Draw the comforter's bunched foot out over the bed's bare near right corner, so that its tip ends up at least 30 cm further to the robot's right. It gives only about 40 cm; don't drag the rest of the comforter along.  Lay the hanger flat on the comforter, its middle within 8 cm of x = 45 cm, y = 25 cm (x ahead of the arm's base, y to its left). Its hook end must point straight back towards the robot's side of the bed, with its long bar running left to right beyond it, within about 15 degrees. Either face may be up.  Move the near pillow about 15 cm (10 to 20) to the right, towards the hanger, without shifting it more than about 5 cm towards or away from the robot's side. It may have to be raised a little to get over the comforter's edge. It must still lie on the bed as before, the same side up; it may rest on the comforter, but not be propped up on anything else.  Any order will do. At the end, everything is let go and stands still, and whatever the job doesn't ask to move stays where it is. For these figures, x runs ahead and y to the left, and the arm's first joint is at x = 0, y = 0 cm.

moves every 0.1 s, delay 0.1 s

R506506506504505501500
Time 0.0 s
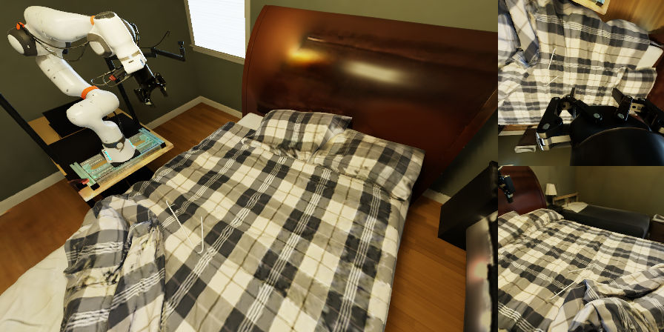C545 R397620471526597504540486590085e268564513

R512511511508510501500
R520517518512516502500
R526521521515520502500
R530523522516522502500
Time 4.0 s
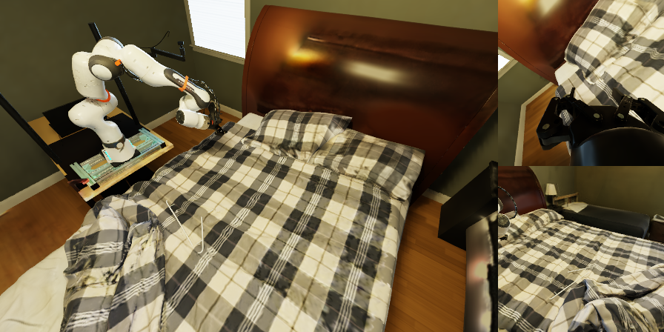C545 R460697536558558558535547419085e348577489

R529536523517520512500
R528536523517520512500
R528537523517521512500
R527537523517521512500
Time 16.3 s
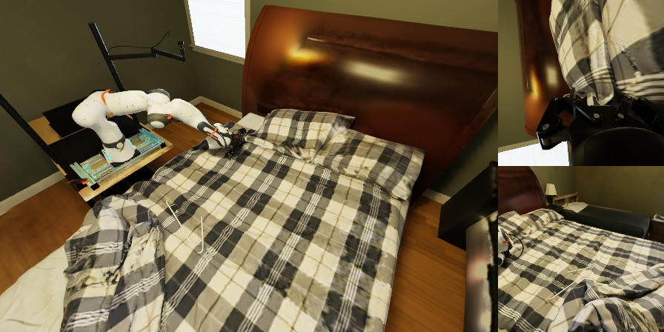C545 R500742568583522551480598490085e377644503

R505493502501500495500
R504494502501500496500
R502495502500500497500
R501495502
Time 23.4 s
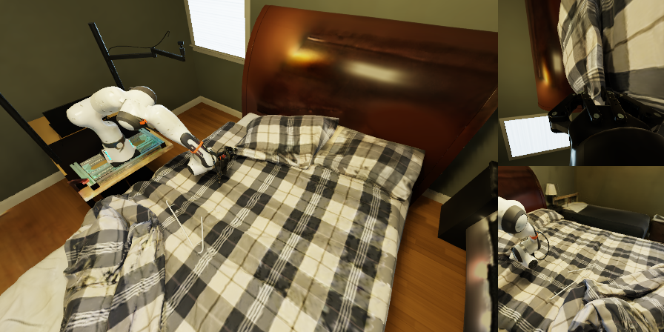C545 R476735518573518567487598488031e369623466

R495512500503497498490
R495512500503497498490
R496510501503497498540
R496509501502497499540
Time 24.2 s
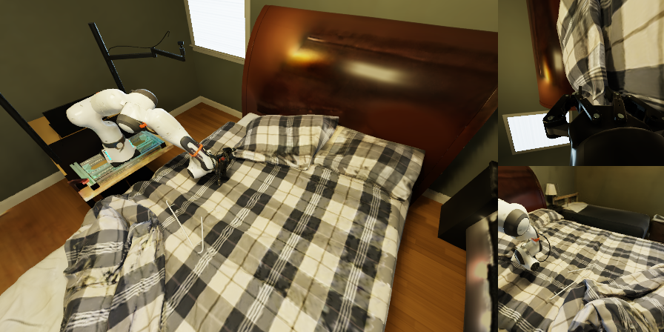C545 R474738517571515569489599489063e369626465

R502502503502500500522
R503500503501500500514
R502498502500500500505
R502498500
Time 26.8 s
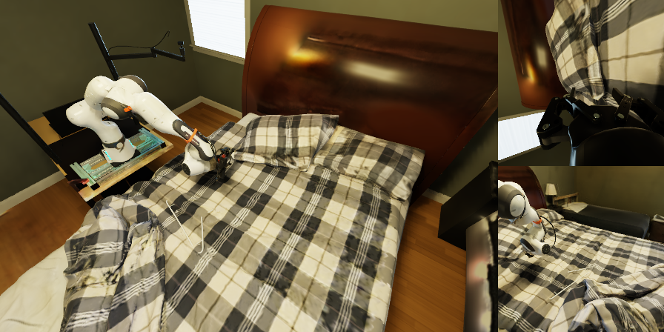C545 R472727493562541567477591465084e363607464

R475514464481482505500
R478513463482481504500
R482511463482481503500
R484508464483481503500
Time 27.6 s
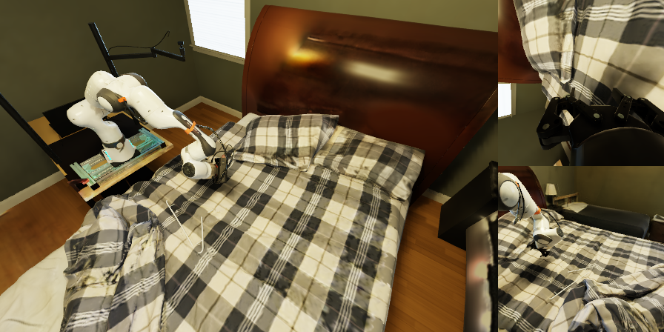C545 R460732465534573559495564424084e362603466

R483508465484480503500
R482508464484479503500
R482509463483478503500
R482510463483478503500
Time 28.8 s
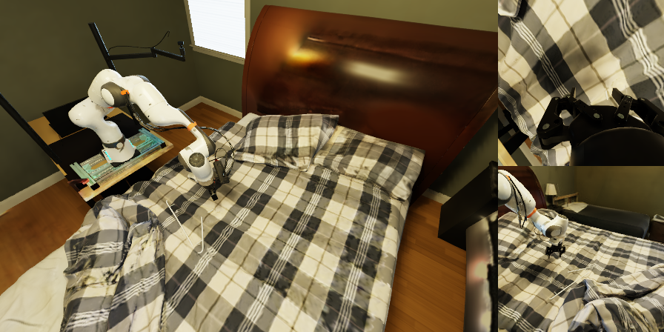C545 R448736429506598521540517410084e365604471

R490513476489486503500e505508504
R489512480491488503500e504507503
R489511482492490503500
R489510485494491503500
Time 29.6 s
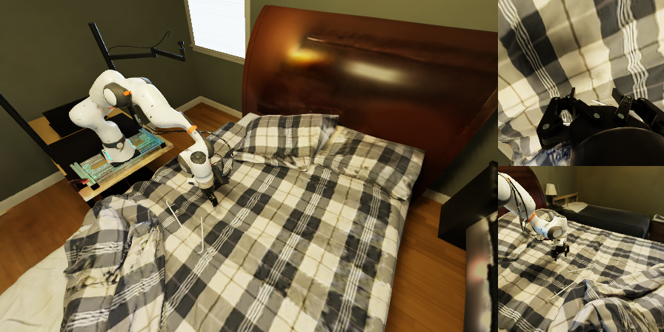C545 R446738417503600504556502417084e366606472

R488509494496494503500
R488509494497495504500
R489508496497496504500
R490508498498497503500
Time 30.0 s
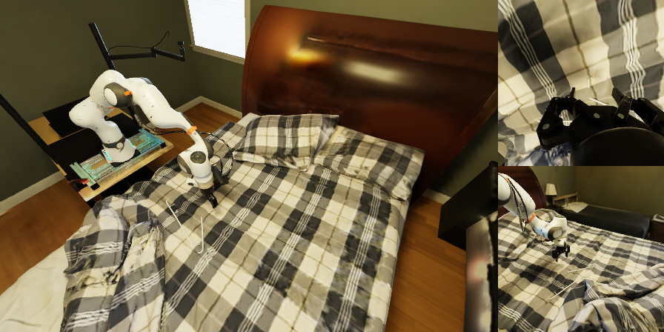C545 R445738415502600501558500419084e366606473

R491508499499497503500
R491508500499497503500
R491508500499498503500
R491508500499498503500
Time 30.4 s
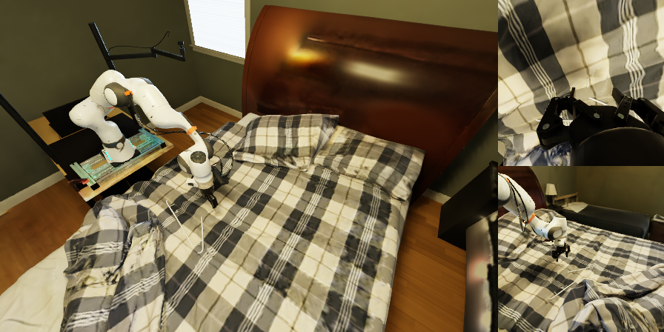C545 R445739415502600500559499419084e366606473

R492507501500498503500
R494505501
R497502501
hold
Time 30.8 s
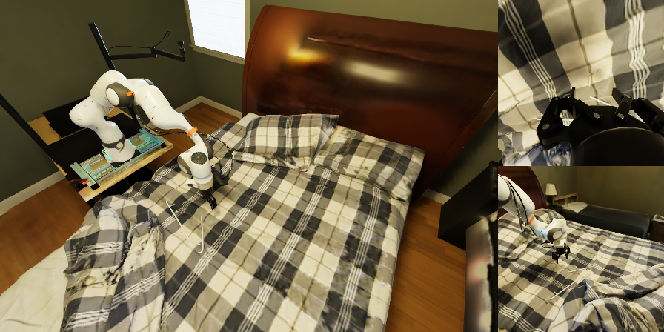C545 R443741414499600499561500420084e367607474

R500498501
R500498501
R500498502
R501498502
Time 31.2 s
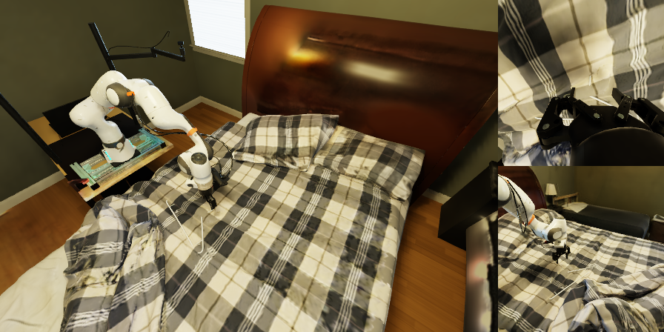C545 R442741414499600499561500420084e367607474

R502497501
R502497501
R502497501
R501498500
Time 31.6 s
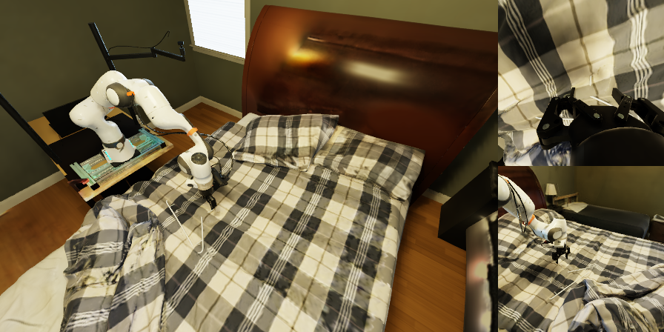C545 R442741415499600500561501421084e367607474

hold
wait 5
R500503501500500499494
R500506500500500499494
R500508500500500499495
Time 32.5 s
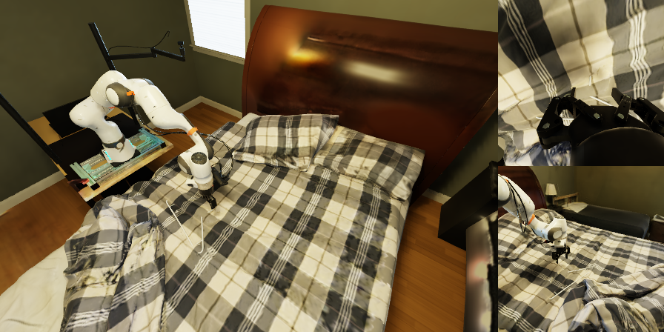C545 R443740415499600500560501420078e367607474

R500511500500500499495
R500514500500500500494
R500515500499500500495
R501516499499500499493
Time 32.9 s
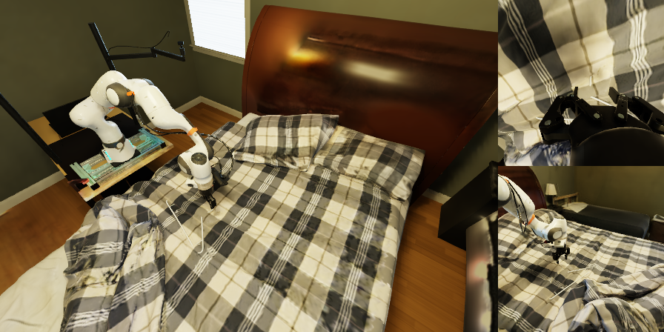C545 R442741415499600500560501420072e367607474

R502517499499500499494
R504516499499500499495
R505517498499500498494
R506518498499500498494
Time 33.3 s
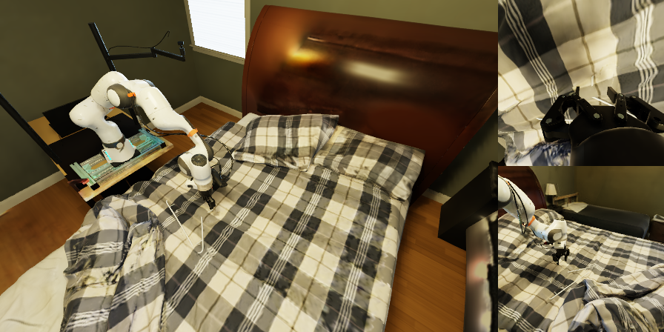C545 R441744415497600501560502420066e368609474

R507517497499500498494
R508518497499499498493
R509519496499499497494
R509518496499499497494
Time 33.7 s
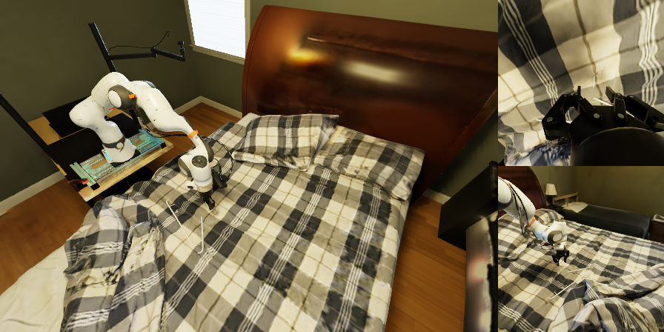C545 R441746416497600501560503420056e368610474

R509518496499500497494
R508519495498500497494
R508518495498500497494
R508518496499500497494
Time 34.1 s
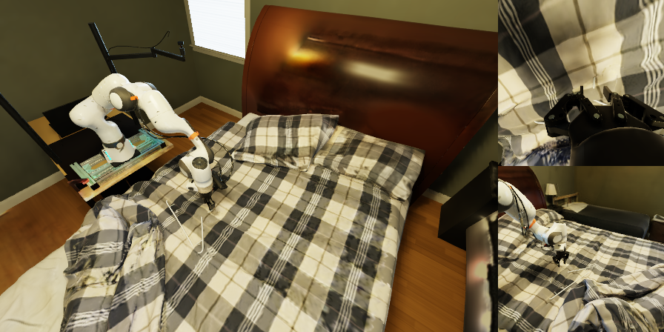C545 R441748415497600501560502420047e369612473

R508519496
R509517496
R509518496
R509518496
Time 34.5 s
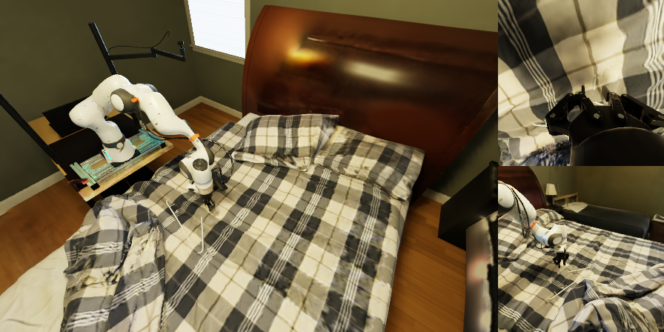C545 R441751416497600501560502420043e369613473

R509518496
R508519496
R508519496
R508518496
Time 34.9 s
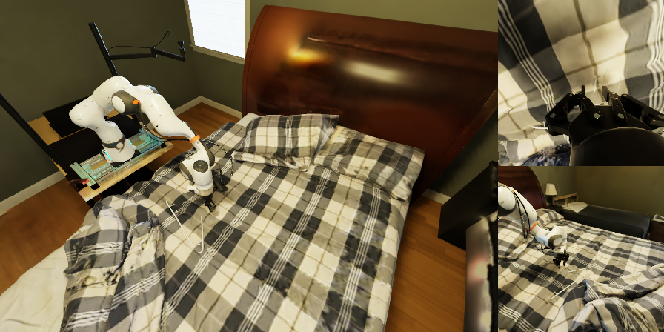C545 R441753416497600501560503420043e370615472

R508518496499499497500
R508519496499499497500
R508518496
R508518496
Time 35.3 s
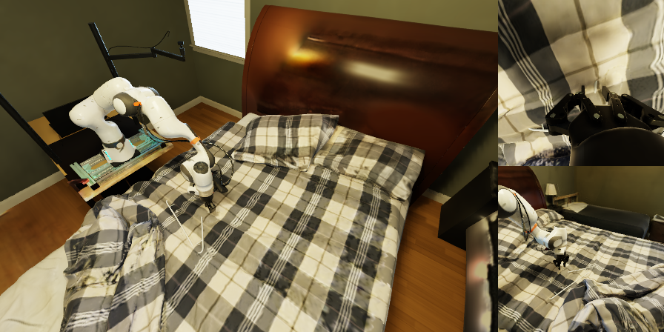C545 R441756416497600501560503420043e370617472

R508519496
R508518496499500497500
R508519496499500497500
R508519496499500497500
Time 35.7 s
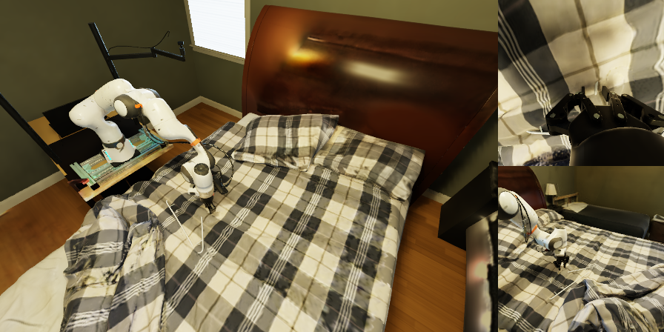C545 R441758415497600501560503420043e371619472

R508518497499500497500
R508518497499500497500
R508519497499500497500
R508520497499500497500
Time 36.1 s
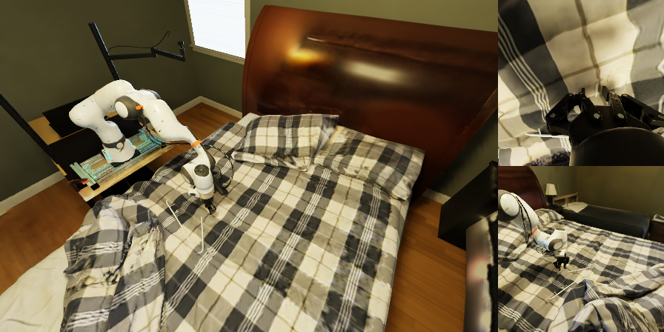C545 R441760415497600501560503420043e371620471

R500500500500500500500
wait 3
R500500500500500500460
R500500500500500500460
R500500500500500500460
R499501501500500500468
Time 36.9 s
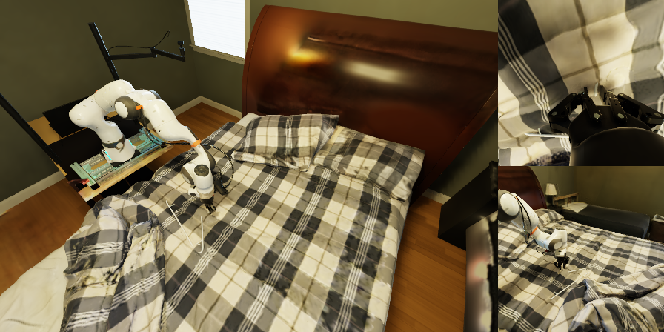C545 R441759415497600501560502420027e371620471

R499501501500500500477
R498501501500500500486
R498502501500500500492
R498501501500500500493
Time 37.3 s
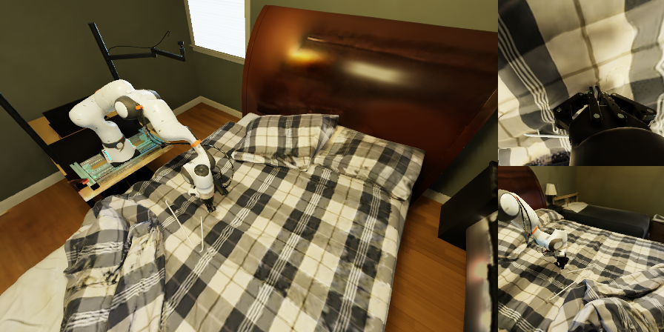C545 R441759415497600501560502420007e371620471

R498501501500500500493
R499501501
R499501501
R499501501
R499501501
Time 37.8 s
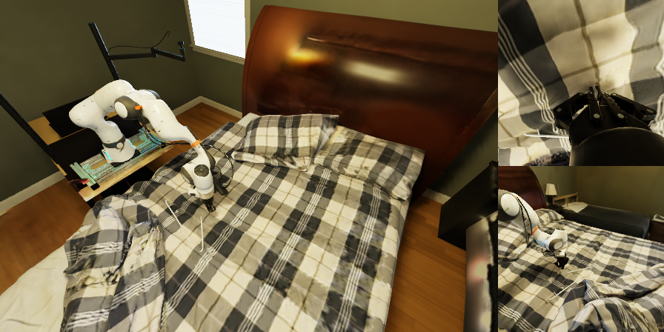C545 R441759415497600501560502420007e370619471

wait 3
R498491503
R497482505
R497467508
R498452508
R497447515499495500493
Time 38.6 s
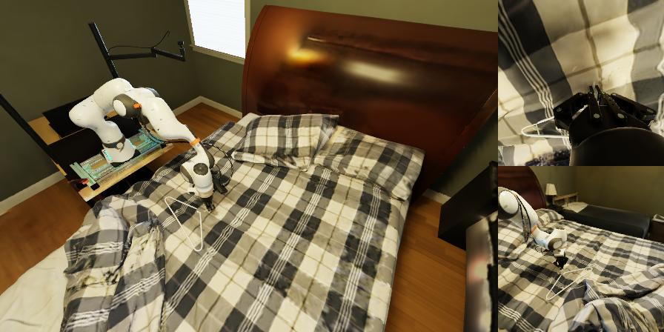C545 R440755417498600502561503421007e369615472

R494448522499491500493
R489458532499485501493
R486467539499479501493
R488478529499483500493
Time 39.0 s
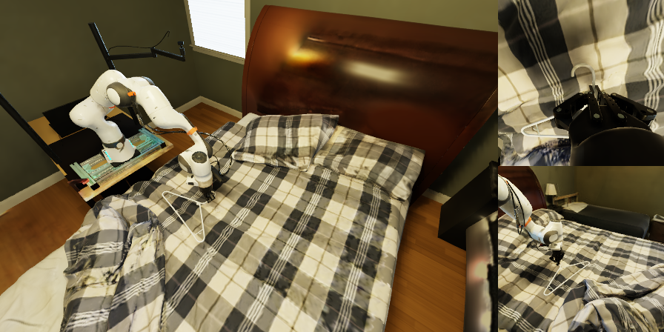C545 R439743426497600502570503428007e366604476

R489481530499481499493
R490481530499479499493
R493484521499483499493
R493481525499482498493
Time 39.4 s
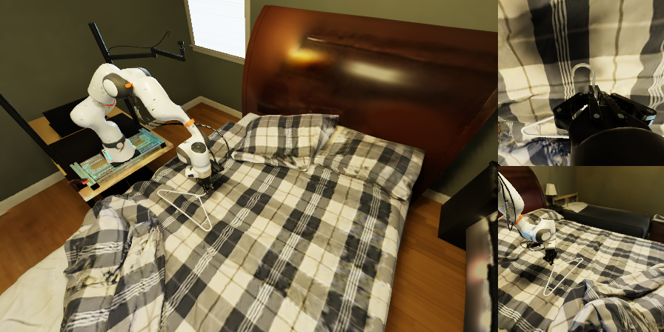C545 R436741436496600502580504441007e364598481

R494480528498479498493
R495483521498483498493
R494482525498482498493
R493483528499479497493
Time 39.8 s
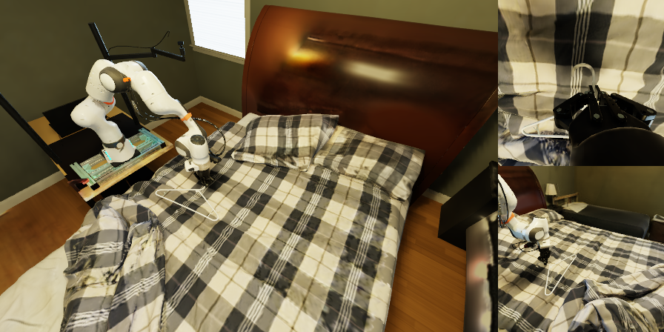C545 R434737447496600501591504458007e360591484

R491484531499476497493
R489484534499474498493
R488486533499473498493
R488488532499473498493
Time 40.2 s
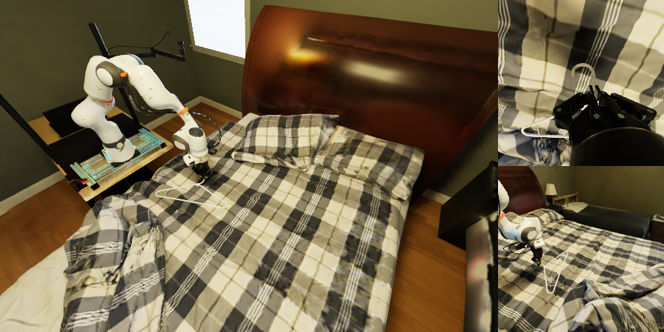C545 R430735459497600501598503482007e357586487

R487492529499473497493
R486495527499473498493
R486498525499473498493
R486500523499474498493
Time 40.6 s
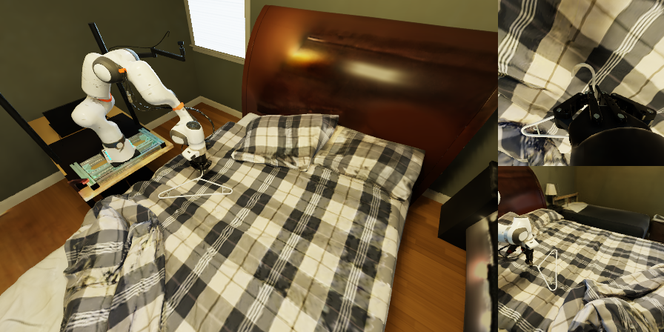C545 R426735470497600501600502507007e354583490

R486503521499474498493
R486505520499474498493
R485508519499474498493
R485510518499474498493
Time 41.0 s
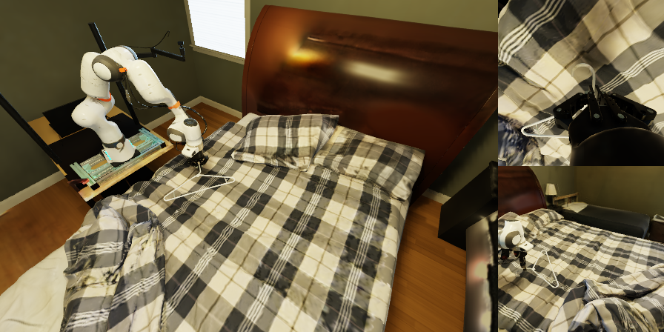C545 R419738479498600501594502534007e353582491

R486511517499473498493
R486512516499473498493
R488513515499475498493
R489515514499476498493
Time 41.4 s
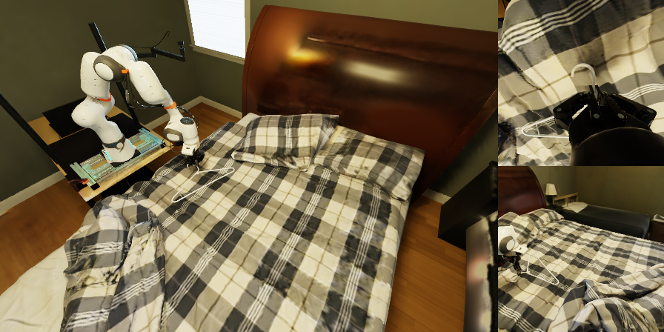C545 R411742489498600501579501561006e353582492

R494517509499481498493
R498520505499485498493
R504523498499491498493
R508525494499495498493
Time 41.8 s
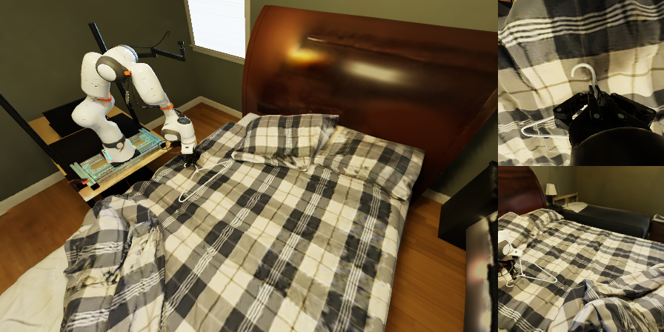C545 R407746494498600501567500574006e354583493

R511525491
R513524490
R515521489
R517519489
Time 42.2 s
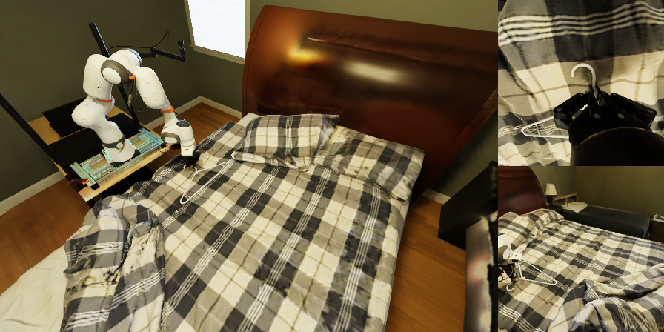C545 R405751495498600501566500575006e357586493

R518518489
R518517488
R517516488
R517516488
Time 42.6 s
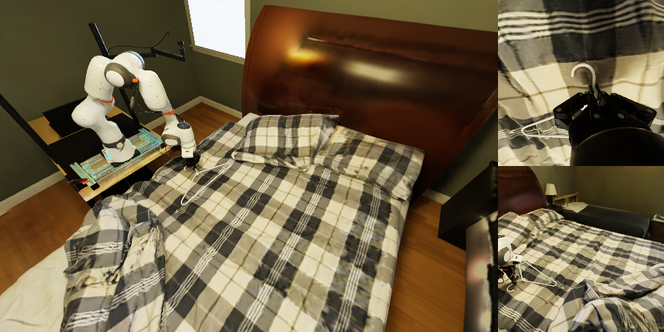C545 R405754495498600502566500575006e359589493

R517514488
R517513488
R517511488497500499527
R516509488497500499527
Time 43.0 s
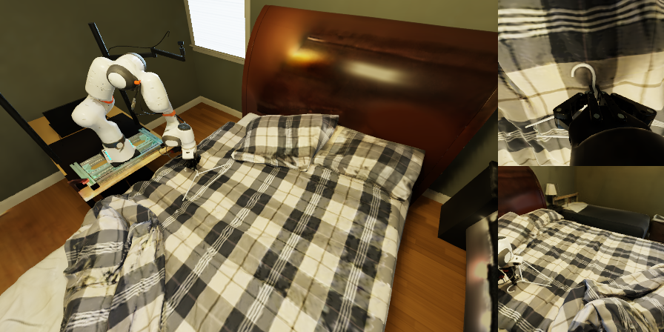C545 R405756495498600502566500575007e361590493

R516508488497500499527
R515507487497500499518
R515507487497501499510
R513507488
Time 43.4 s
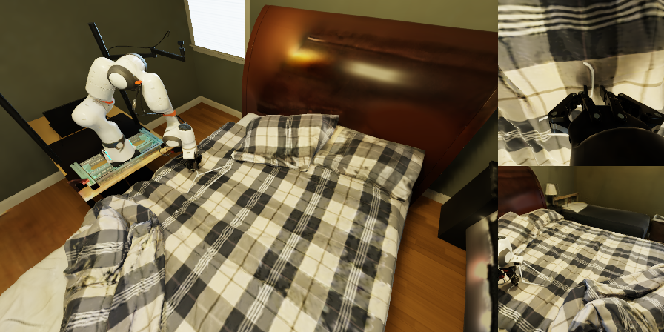C545 R407756495499600501566500575033e361591493

R509506492
R504504496
hold
hold
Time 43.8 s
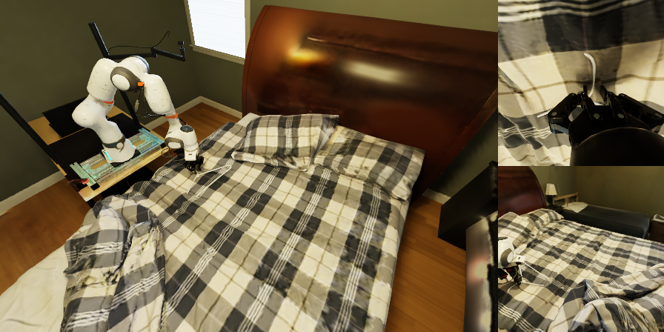C545 R410758492500600499566501575034e363593494

R498498501
R498497501
R498497501
R498497501
R498497501
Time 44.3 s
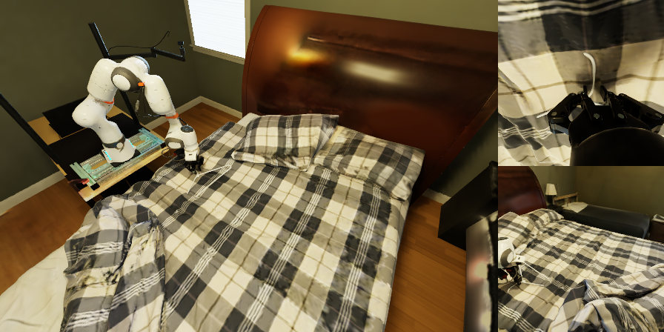C545 R410759492500600499566501575034e363594494

R498497500
R498497500
R498497500
R498497500
R499497500
R499498500
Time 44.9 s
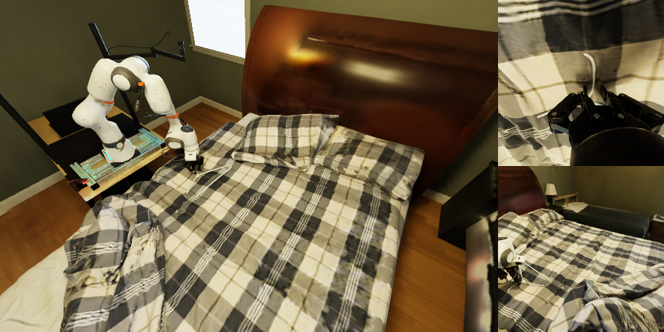C545 R410758492499600499566501575034e363594494

R498499500
R498499500
R498500500
hold
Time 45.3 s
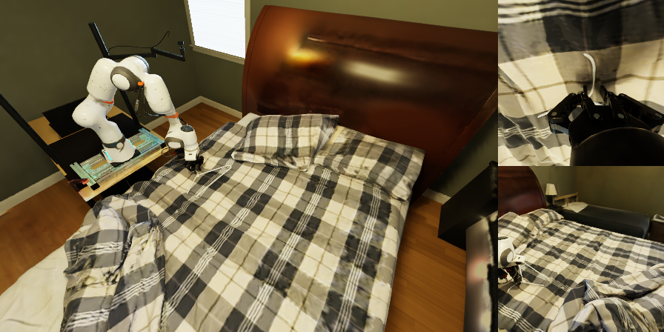C545 R409758492499600499566501575034e362593494

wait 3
R500489499
R499477498
R494462492
R488451486
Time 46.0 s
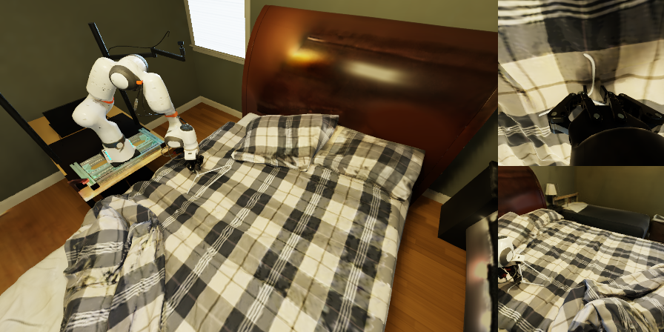C545 R409754492500600499566501575034e360589494

R480454476501501500507
R473461468501501500507
R468470464501502500505
R475482474
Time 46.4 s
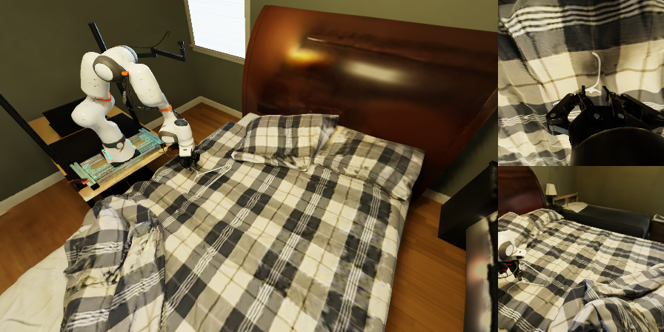C545 R405744485500600499567501574041e352581491

R476484476501501500505
R477484477500500500506
R475482472500501500506
R481484477
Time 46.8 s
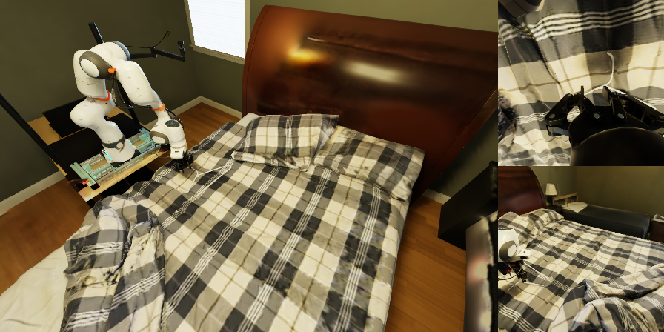C545 R396738475499600500569501572046e345575486

R480483473500500499505
R478482471500500499505
R475480467500501500500
R481483474
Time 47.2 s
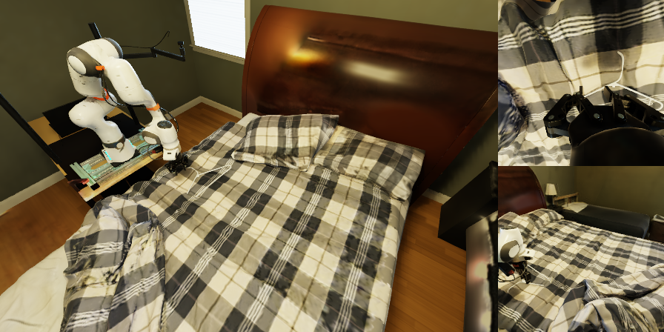C545 R389734467499600500570501571052e338571483

R480482474500500500506
R479481472500500500506
R476480468500501499500
R482483474
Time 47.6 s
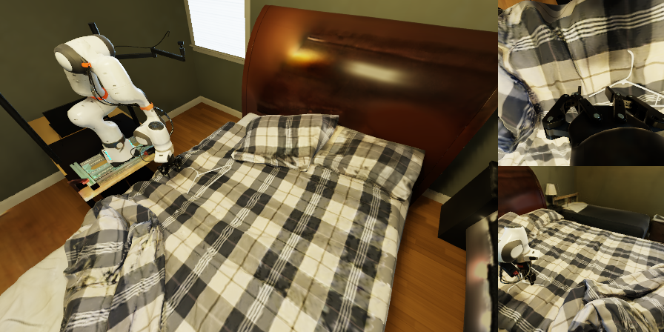C545 R383730458499600500571501570057e331568481

R481483474500501499505
R480482473500501500505
R477480469
R483483474
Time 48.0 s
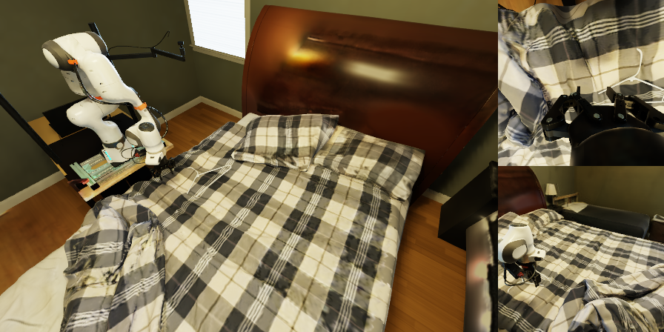C545 R377726451499600500572501569063e325565480

R481482472500501499506
R479482470500502499506
R475481465
R481484471
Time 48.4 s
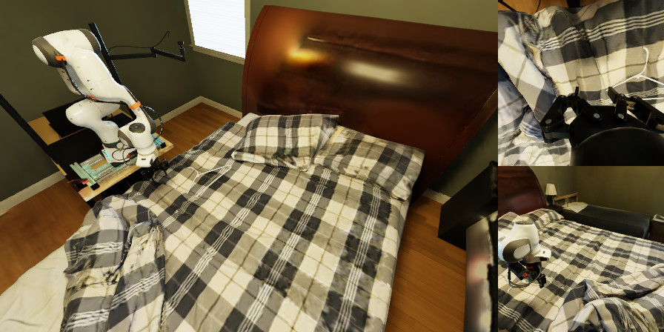C545 R371721443499600500573500568068e318563480

R480483470499502500505
R479482469499502500505
R476480464
R481484470
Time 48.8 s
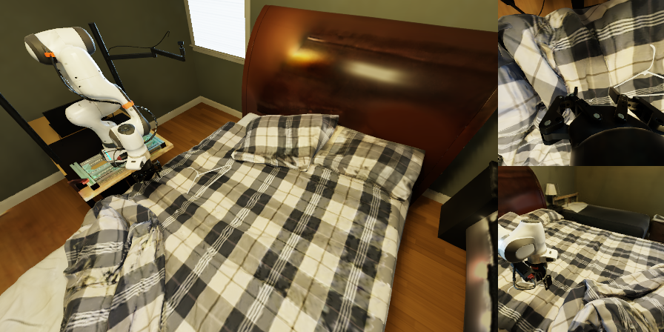C545 R363716434499600501575500566073e312561481

R479483468499501500506
R478483466499501500506
R475481460
R481484466
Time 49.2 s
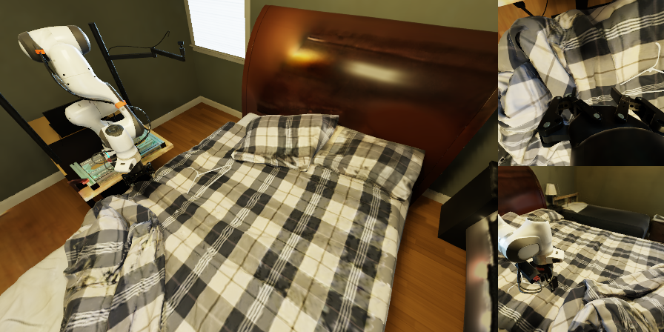C545 R356712427500600501576499565079e307560482

R480484463498501500500
R479485460
R475484455498501501500
R480487462
